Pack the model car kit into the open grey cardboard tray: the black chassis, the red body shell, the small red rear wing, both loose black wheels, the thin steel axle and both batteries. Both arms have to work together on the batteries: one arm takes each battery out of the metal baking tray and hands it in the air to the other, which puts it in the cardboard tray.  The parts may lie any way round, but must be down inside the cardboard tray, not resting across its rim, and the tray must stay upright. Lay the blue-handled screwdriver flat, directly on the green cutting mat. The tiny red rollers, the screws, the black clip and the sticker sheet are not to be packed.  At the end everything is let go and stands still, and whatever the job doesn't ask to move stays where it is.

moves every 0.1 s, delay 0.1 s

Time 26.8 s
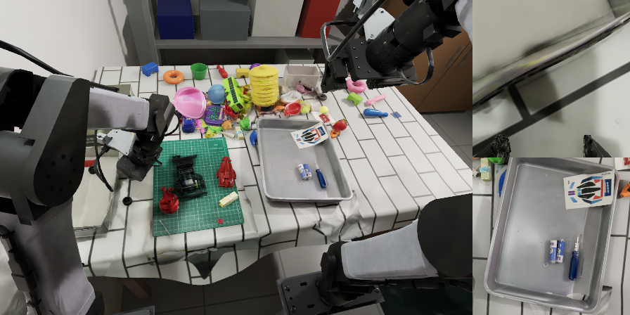C550 R554565352491587549598500519094 L442641350459590513531500595042

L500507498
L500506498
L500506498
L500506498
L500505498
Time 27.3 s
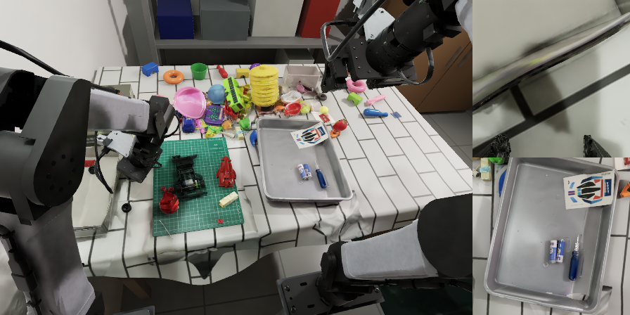C550 R554565352491587549598500519094 L442643349459590513531500595042

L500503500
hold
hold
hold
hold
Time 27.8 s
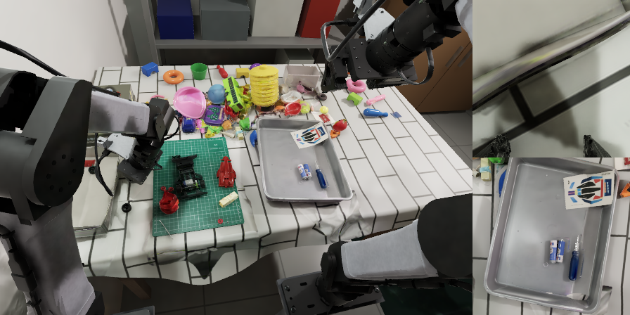C550 R554565352491587549598500519094 L442643350459590514531499595042

hold
L500492497498500500500
L500485496
L500469489497498501500
L500452484497496501500
L502448467500490500500
L504451451503485500500
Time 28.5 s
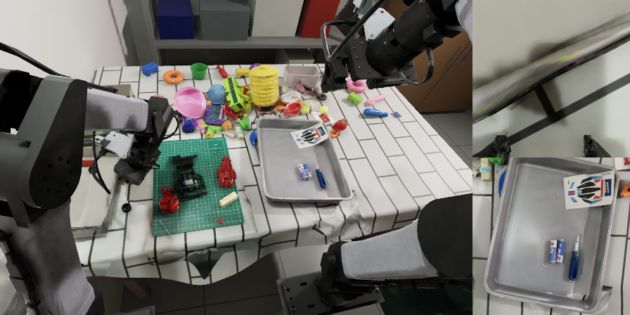C550 R554565352491587549598500519094 L441637346458590510528502596042

L504467435502485500500
L505484427499486500500
L503495447498490501500
L503497471499494501500
L502496489500496500500
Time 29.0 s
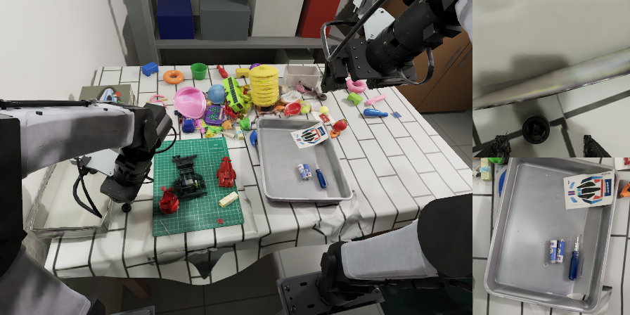C550 R554565352491587549598500519094 L442631327458590506515500599042

L502495493
L501495494
L501494494
L501495494
L501495494
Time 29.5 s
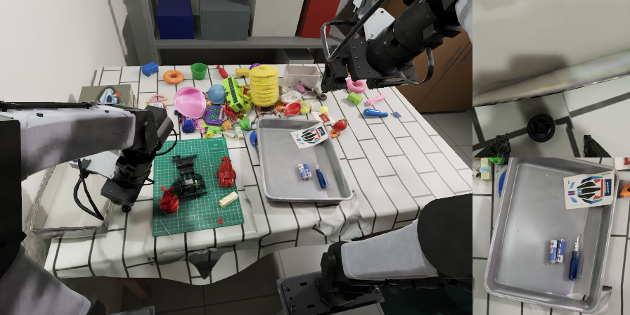C550 R554565352491587549598500519094 L442631327458590506514500599042

L501495494
L501495494
L501496496
L500498497
hold
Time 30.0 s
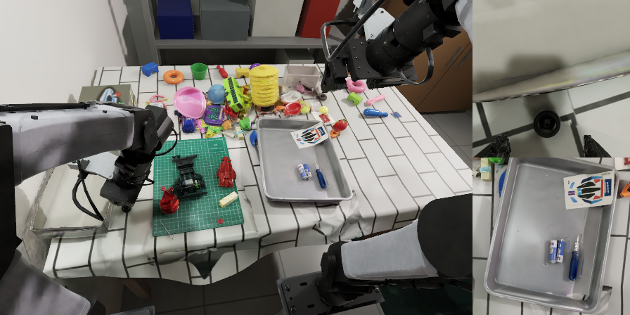C550 R554565352491587549598500519094 L443629325458590505513500599042

hold
hold
hold
L500503500501496500500
L500505500501491500500
L500514503502486500500
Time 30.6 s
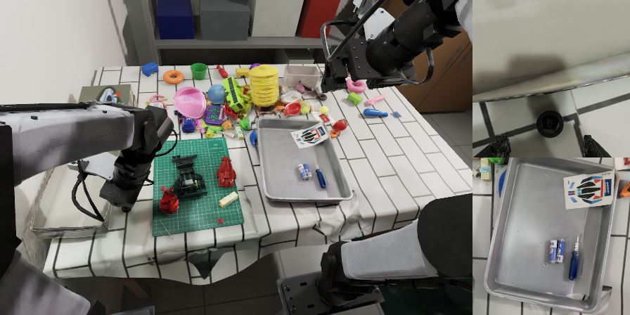C550 R554565352491587549598500519094 L442630325458590505510499599042

L500523506502482499500
L500529507501487500500
L501530509502493500500
L502526510503497499500
L500524508
